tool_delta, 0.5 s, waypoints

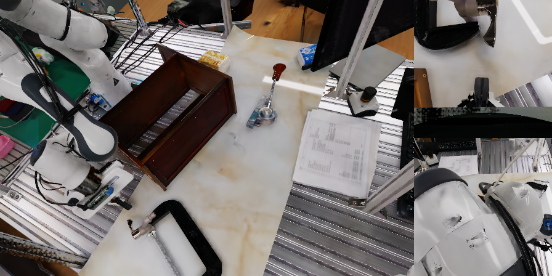R -419 761 240, 35 92 -17, -78 19 -59, 0. Camera 795, -16 84 53, 98 19 0

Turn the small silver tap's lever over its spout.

R543507525500503501500
